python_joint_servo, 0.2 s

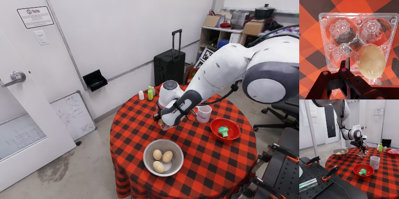R joints 12 65 -11 -85 5 164 26, 741 16 46, 26 -11 -96, 36 93 -1, 70. Camera 282 508 760, 59 -51 -63, -69 -72 -7
arm.servo_j([0.206, 1.140, -0.194, -1.485, 0.080, 2.865, 0.451])
arm.gripper.move(0.070)

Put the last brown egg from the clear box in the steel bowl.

arm.servo_j([0.206, 1.139, -0.194, -1.487, 0.080, 2.865, 0.451])
arm.gripper.move(0.066)
